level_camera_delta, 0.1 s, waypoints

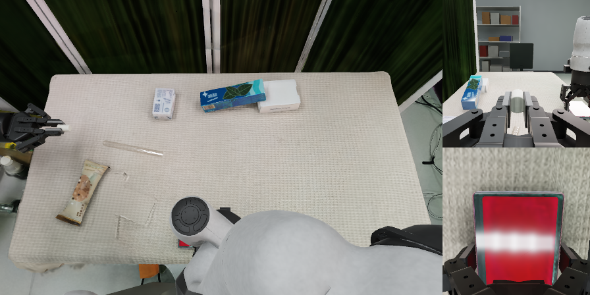R -51 850 79, 0 100 0, -1 0 -100, 78. L -409 661 315, 100 0 0, 0 -1 -100, 13. Camera 859, 1 93 37, 100 -1 0

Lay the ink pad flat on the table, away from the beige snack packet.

R500504500500500500491 L500500500500500499491
